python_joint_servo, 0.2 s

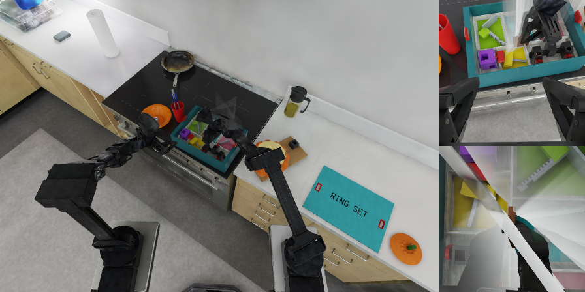R joints 27 65 -41 27 41 -51, 552 65 78, 26 47 -85, 88 -48 0, 9. L joints 2 6 40 -92 34 123, 427 208 250, 61 -51 -60, -64 -77 0, 78. Camera -99 -23 1082, 51 2 -86, 5 -100 1
right.servo_j([0.470, 1.137, -0.722, 0.472, 0.709, -0.887])
right.gripper.move(0.009)
left.servo_j([0.041, 0.113, 0.699, -1.614, 0.590, 2.154])
left.gripper.move(0.078)

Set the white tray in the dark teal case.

right.servo_j([0.469, 1.145, -0.732, 0.470, 0.707, -0.886])
right.gripper.move(0.000)
